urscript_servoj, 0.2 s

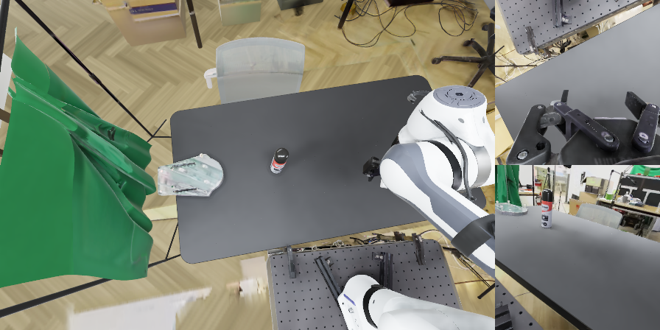R joints -7 -19 6 -144 -8 111 24, 358 -42 280, -24 -16 -96, 35 91 -24, 88. Camera 249 389 928, 30 -3 -95, -9 -100 0
servoj([-0.1246, -0.3390, 0.1105, -2.5126, -0.1365, 1.9421, 0.4106])
rq_move(0)

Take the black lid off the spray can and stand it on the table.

servoj([-0.1126, -0.2763, 0.1503, -2.4671, -0.0823, 1.9719, 0.5702])
